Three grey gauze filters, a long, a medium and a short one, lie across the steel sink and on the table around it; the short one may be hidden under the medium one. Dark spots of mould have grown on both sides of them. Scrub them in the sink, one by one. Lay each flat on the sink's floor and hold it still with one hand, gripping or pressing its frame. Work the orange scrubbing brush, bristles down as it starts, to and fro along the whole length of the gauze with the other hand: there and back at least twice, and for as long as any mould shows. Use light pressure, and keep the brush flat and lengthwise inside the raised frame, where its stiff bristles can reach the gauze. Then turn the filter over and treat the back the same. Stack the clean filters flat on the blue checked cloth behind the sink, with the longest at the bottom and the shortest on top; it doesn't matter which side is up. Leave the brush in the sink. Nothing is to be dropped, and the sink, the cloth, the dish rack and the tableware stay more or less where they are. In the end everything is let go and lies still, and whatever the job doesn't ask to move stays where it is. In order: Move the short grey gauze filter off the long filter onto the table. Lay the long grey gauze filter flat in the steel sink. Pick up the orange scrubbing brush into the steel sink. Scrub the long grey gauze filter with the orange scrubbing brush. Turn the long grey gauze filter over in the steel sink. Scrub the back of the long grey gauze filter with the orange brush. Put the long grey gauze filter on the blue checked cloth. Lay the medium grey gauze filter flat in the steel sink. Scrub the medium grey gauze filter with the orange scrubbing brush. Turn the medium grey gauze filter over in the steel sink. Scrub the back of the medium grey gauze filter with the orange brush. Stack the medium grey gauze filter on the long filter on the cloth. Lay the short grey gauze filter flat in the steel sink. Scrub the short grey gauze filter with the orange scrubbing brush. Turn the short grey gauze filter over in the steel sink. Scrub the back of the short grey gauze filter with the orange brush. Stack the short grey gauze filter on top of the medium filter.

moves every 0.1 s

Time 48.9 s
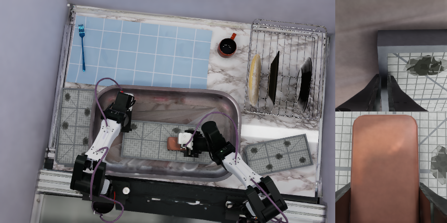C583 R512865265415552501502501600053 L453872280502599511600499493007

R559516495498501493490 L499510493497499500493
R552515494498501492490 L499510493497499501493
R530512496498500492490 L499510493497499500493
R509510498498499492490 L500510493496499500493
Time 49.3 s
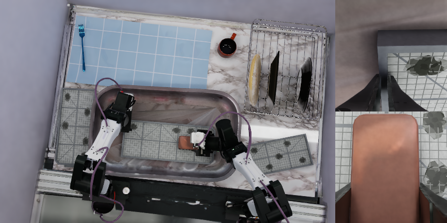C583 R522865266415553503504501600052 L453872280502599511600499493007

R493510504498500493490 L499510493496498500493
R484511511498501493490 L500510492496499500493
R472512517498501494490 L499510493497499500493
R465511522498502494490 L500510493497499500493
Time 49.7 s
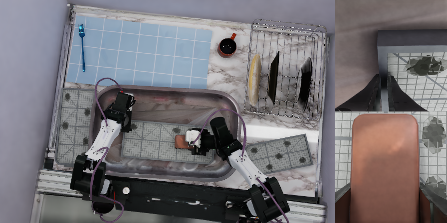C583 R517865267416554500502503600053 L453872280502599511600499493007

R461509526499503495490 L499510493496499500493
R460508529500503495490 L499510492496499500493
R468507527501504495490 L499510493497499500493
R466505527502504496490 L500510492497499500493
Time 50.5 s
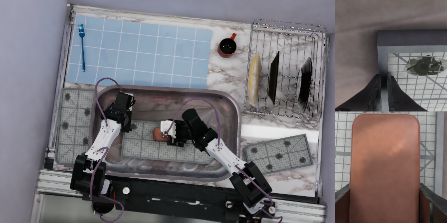C583 R495866274418557498501505600052 L452872280502599511600499493007

R464505516503504498490 L500510492496499500493
R460505516503504498490 L499510493497499500493
R458506515503504498490 L499510492497499500493
R462507515502504498490 L499510493497499501493
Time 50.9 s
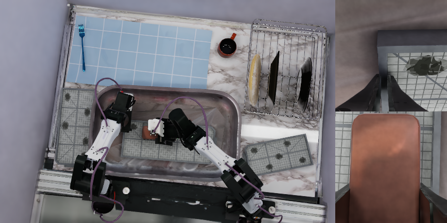C583 R483866276418557498500504600052 L452872280502599511600499493007

R463508513502504498490 L499510492496499501493
R466510512502504498490 L499510493496499500493
R490510511502505498490 L499510493496498500493
R514513508502504498490 L500510493496498500493
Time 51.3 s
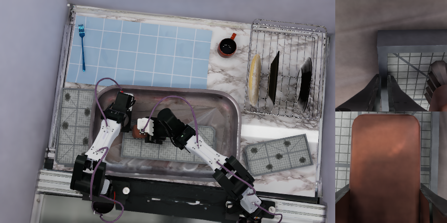C583 R474866277418557498501504600052 L452872280502599511600499493007

R535515506501504497490 L500510492496499500493
R549514504501504497490 L500510492496499500493
R559513503499503495490 L499510493496498500493
R564513504499504494490 L499510493496498500493
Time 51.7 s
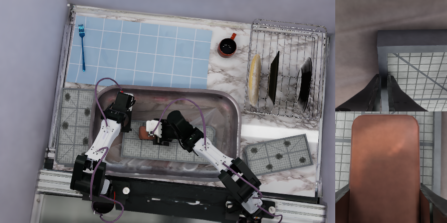C583 R483866276415553499501502600052 L452872280502599511600499493007

R564511504500503493490 L499510493496498500493
R563513502500503493490 L500510492497499500494
R562513502499502493490 L500510492496499500493
R562513500499502493490 L499510492496499500493
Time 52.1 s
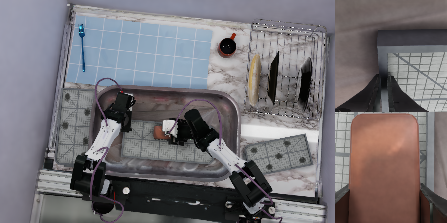C583 R498866276415553500502502600052 L452872280502599511600499493007

R562512499499502494490 L499510493496498500493
R561512497499502494490 L499510493497498501493
R562512496499502494490 L499510493497499501494
R558511496499501493490 L499510493496499500493
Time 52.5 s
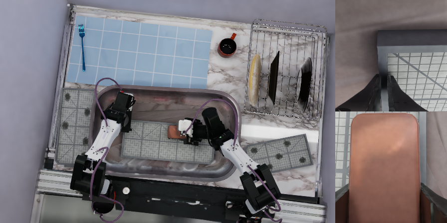C583 R513866277415553502503501600053 L452872280502599511600499493007

R554511495499500493490 L499510493496498500493
R546511494498500493490 L499510492496498500493
R527509490499500494490 L500510492496499500493
R513509488499500494490 L500510492496499500493
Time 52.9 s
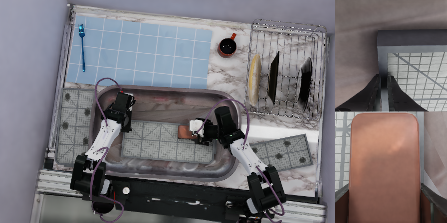C583 R522866276415553502503501600053 L453872280502599511600499494007

R504508487499501494490 L500510492496499500493
R502508489498502494490 L499510493496499500493
R500508489498502494490 L499510493497499500493
R498508488497501494490 L499510493497499500493
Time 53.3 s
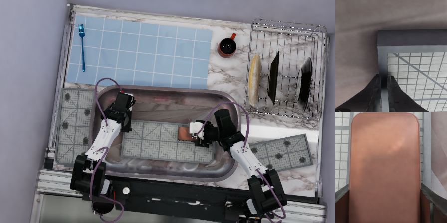C583 R521866275416555503503500600053 L453872280502599511600499494007

R497507488497501495490 L499510492496499501493
R496506489497501495490 L499510492496499500493
R497506490497502496490 L499510493497499500493
R499505492497502496490 L499510493496499500493
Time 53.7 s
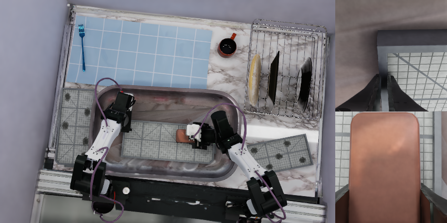C583 R519866272417555502503501600053 L453872280502599511600499494007

R501506494498502496490 L500510492496499500493
R503505496498502496490 L499510492497499500493
R503505496498501496490 L499510492497499500493
R500500500500500500490 L499510492496499501493
L499510492496499500493
L499510492496499500493
L499510493496499500493
L499510492497499500493
L499510492497499500493
L499510492496499500493
L499510492496499500493
L499510492496499500493
L499510493497499501493
L499510493497499501493
L499510492496499500493
L499506492496499500521
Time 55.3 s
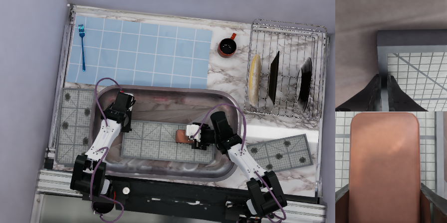C583 R519866272417556502503502600053 L452872280502599511600499494007

L499502492496499500521
L500500492496499500520
L505498493496500498500
R500484500 L506492493497500497500
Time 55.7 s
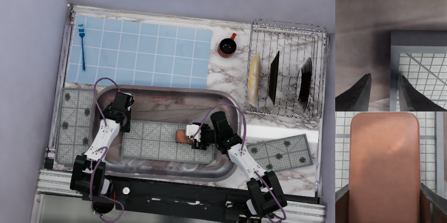C583 R519866272417556502503502600053 L450872281498599511600502495026

R500469500 L507487493497500497500
R500452503 L507473493497500497500
R498437511 L507458493497500497500
R497439528504501501490 L508451495499502497500
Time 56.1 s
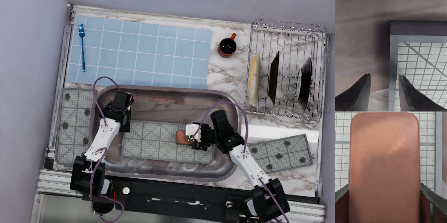C583 R519856272417556500502503600053 L451867281499600509600502496027

R498450536 L509449493500503496500
R499472552500501499490 L517461482502512494500
R499492565498501497490 L524473475503520491500
R502511566497501497490 L534483468506530488500
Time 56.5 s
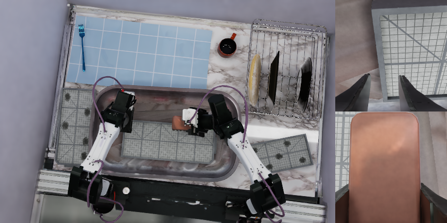C583 R515847287418557501503503600053 L455858279504599514599498486027

R504520557 L539490464508536485500
R505526537 L542494466511540484500
R504529526503499500490 L546494472513541482500
R503530518505499501490 L548493475515542481505
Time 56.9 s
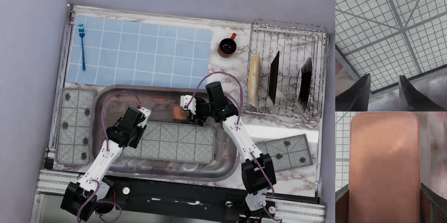C583 R515857295420560498504509600053 L466858268521596517587490452027

R502530518507499503490 L549493476515542480505
R503527516507500503490 L549493476515543480505
R503523516506500503490 L550492476515543480500
R503517517507500503490 L551491475515543479500
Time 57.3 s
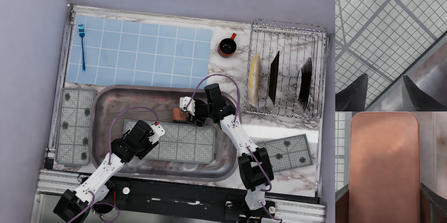C583 R515866295420560498504509600053 L478859260541590516560487421032

R503513517507500503490 L551491474515544479500
R503509512507500503518 L551490474515544478500
R503506508506500503518 L551489473516544478500
R503502508505500502517 L548489475514540479500
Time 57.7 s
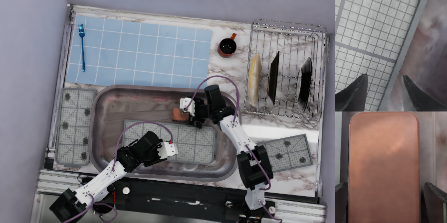C583 R515870295420560499504507600069 L490861252558581506523491403032

R503498509505500502500 L544487477513537480500
R503493511505500502500 L533486486510526484500
R503491511505500502500 L522488491506517488500
R503483511505500502500 L513491494503511492500
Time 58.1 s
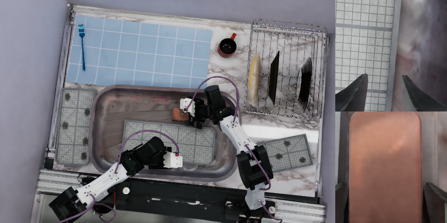C583 R515870295420560499504507600069 L498859249566575500502498400032

R503476510505500502500 L509493494501508494500
R503462510505500502500 L507494494501507495500
R502448511505500502500 L506494494500506495500
R502439513506500502500 L505494494500505496500
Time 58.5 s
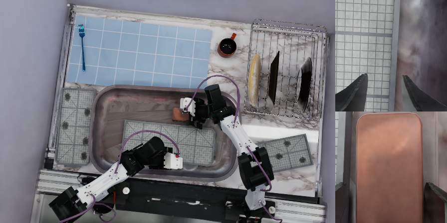C583 R515865295420560498504508600069 L499859249568573497497499400032

R502437513506500502500 L504495495500503497500
R504455509505500502500 L502496497
R505472506503500501500 L501497499
R506484504 L500498500
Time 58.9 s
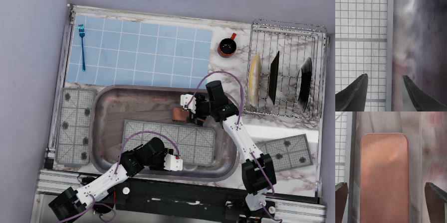C583 R515855297419559499504506600069 L500858248570571496495499400032

R505487506
R504485508504500501500
R504485510505500502500
R502485509505500502500
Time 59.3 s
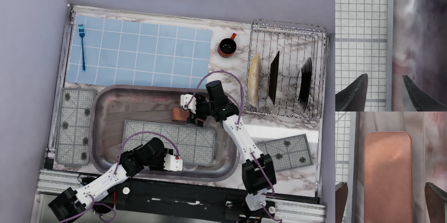C583 R515854296420560499504507600069 L500858247570571496495499400032

R502488508505500502500
R502491505503500501500
R501494503
R500496501
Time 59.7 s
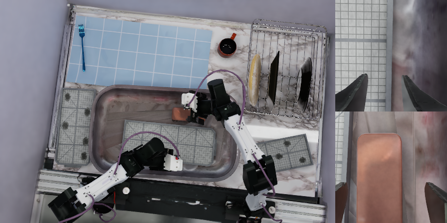C583 R516851298419559501504503600069 L500858247570571496494499400032

hold
hold
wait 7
L498508499500502500500
L496516496500503500500
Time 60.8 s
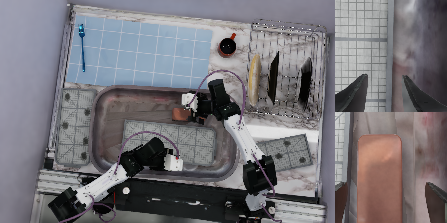C583 R516851298419559501504503600069 L500859247570571496495499400032

L496523496500503500500
L499523498500503499500
L503516501501503498500
L506513503501503497500
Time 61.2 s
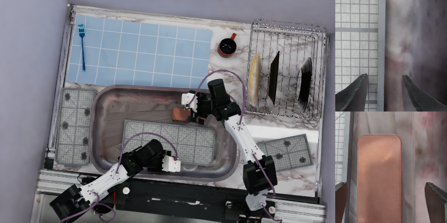C583 R516851298419559501504503600069 L498866246569573495495498400032

L506510503501503497500
L505509502501503497500
L504506501501503498500
L503506501501503498500
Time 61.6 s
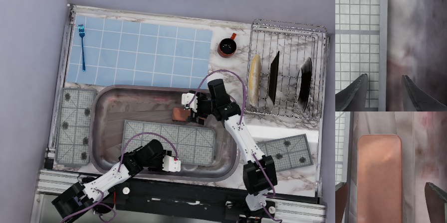C583 R516851298419559501504503600069 L498869246569572495495499400032

L503507501501503498500
L502510501500503499500
L502510500500503499500
L502506501500503499500
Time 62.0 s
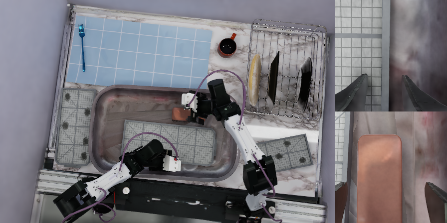C583 R516851298419559501504503600069 L499870247570571496494500400032

L500506499
L498506498
L498506497499503501500
L498506498
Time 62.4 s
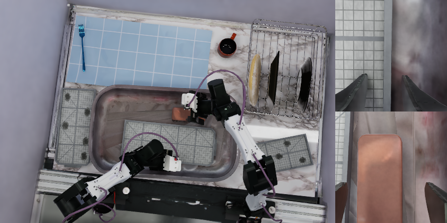C583 R516851298419559501504503600069 L500870247571570496494501400032

L497506498
L497506497
L497505496498502502500
L496505496497501502500
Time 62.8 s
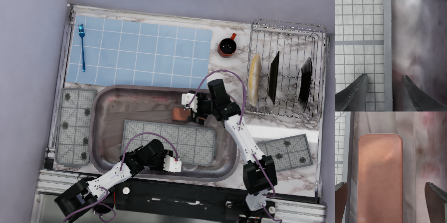C583 R516851298419559501504503600069 L500870247572570495491502400032

L495505496497500502500
L495505496497499502500
L495505496497499503500
L495505496497499503500
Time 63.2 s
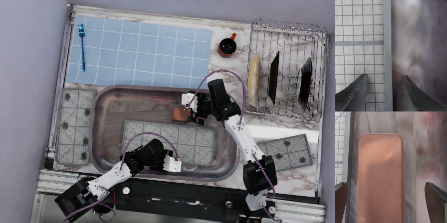C583 R516851298419559501504503600069 L500870247572569495491502400032

L495505496497499503467
L495505496497499503467
L494505496497499503479
L494506496497499503494
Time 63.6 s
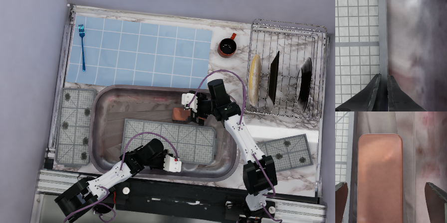C583 R516851298419559501504503600069 L501870247572569495490502400007

L494506496497499503494
L494506496497499503493
L494506496497499503493
L494506495497499503493
R511492498496503504500 L494506495497499503493
R523484497492507508500 L494506495497499503493
R541471493486512514492 L494506496497499503493
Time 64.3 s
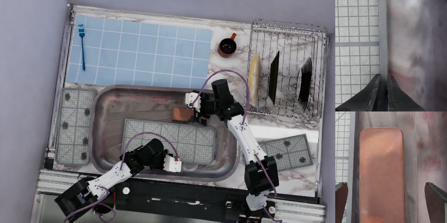C583 R520850298417556502507507599069 L501870247572569495490502400007

R553460491482516518492 L494506496497499503493
R557452487478518522489 L494490497497499503493
R557451483475518524495 L494474497497499503493
R554453480473517526492 L494452498497499503493
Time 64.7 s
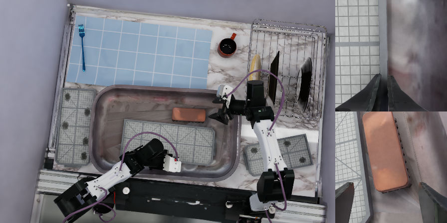C583 R542836298410541514526525593057 L499869246570571493491500400007

R552455478472516526495 L497431501
R543462479474513524493 L502417506
R534465481477511521500 L502413508500498497493
R514468487482507517500 L498417511494494495493
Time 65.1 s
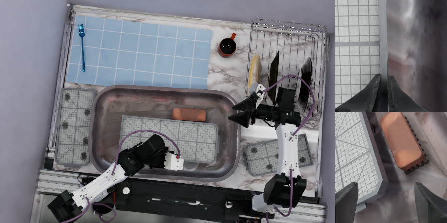C583 R558827295406527523534550580050 L501847249571570494492499400007

R499469492487505514500 L495419514490491493493
R488469495488505514500 L496418522483485487493
R485469497488507514500 L499418527478481482493
R483468499487509514500 L502423530473478478493
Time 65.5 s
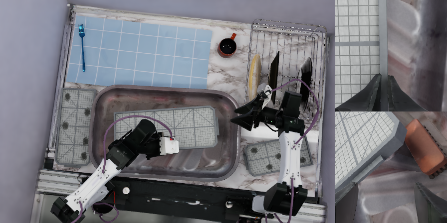C583 R558820291406519528534563570050 L499826259579562499509486401007

R482467504487509515500 L504427529471477475493
R481465508487510515500 L507433526471477473493
R482465510487511515500 L509437525473477471493
R482466511487512515500 L512441526475476469493
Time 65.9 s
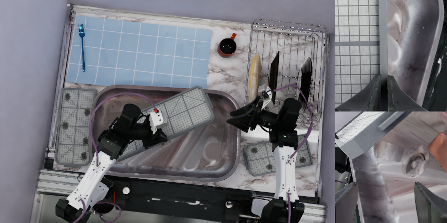C583 R553811289407510534529577557050 L499814269589546507530454416007

R482467513487513514500 L513444528476476469493
R481469514487515514500 L512452527476475469493
R481470515487516514500 L510451527478474468493
R480473515487516514500 L509451527480473468493
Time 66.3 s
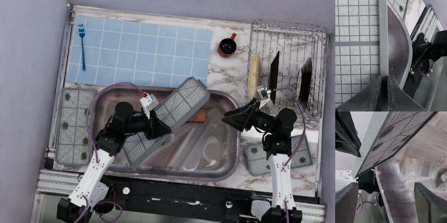C583 R548805289409505541525586545050 L502810275593531518535428440007

R480475515487517514500 L508449530481471468493
R478478516487517514500 L506449534482469468493
R477481516487518514500 L505450535482468468493
R476483518487519514500 L503451535482467468493
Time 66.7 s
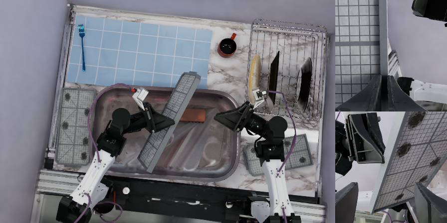C583 R539799289413502550518594528050 L504808284590518540529408475007

R476485519487520514500 L503450533482467468493
R476486519487520515500 L502451530485469469493
R476487520487520515500 L500452528487471471493
R478488520488520515495 L496456522493478477493
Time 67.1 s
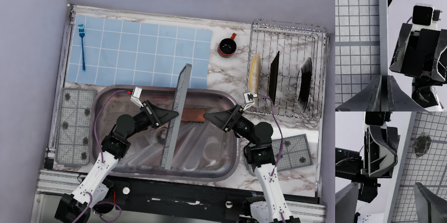C583 R530797289419502559511599511049 L506804290580512558514401502007

R480487520489520514495 L494460516499484483493
R485488519491519513500 L494464510504489487493
R489487518493518511500 L495466506506493490493
R496489516496514509500 L496467503507495491493
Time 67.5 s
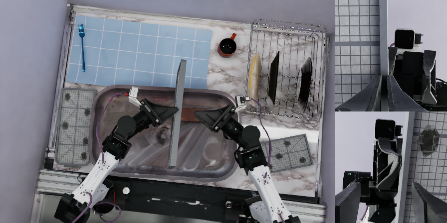C583 R523796291426503568503600499046 L506803293576511565507401508007

R500490515499511506500 L497468502508496492493
R503491513501509504500 L497469501508497493493
R502491511502507503500 L498473499507498495493
R501491509502506503500 L499479498506499496493
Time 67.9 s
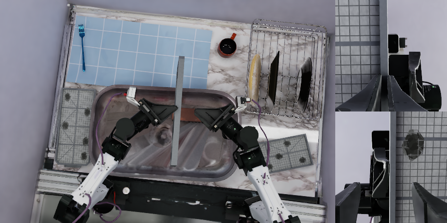C583 R524796292430503571501600497046 L505798294574504567502400504007

R500491508503505503500 L500486499504500498493
R499492507503504503500 L501492500
R499492506503503502500 L501497501
R500495504
